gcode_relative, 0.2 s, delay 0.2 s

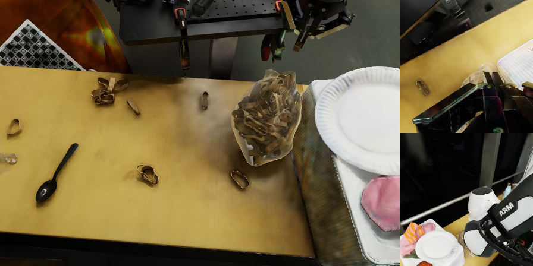R 453 127 211, -3 0 -100, 56 83 -1, 6. Camera 853 -121 596, -46 4 -89, 8 100 1

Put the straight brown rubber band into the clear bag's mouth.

G91 G1 X0.6 Y0.8 Z0.8 A0.1 B0.2 C0.1 S0.0
